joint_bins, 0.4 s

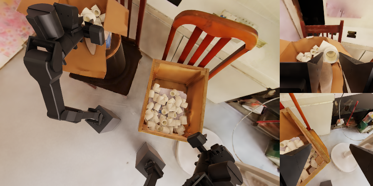R joints -13 63 84 -61 -1 0, 284 -293 339, 75 -15 -65, -21 -98 -1, 85. L joints 27 86 133 -69 1 3, 310 384 509, 83 41 -38, 42 -91 -5, 29. Camera 150 -7 911, 18 15 -97, 65 -76 0

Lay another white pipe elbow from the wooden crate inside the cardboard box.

128 128 128 128 128 128 253 149 167 129 184 128 152 0
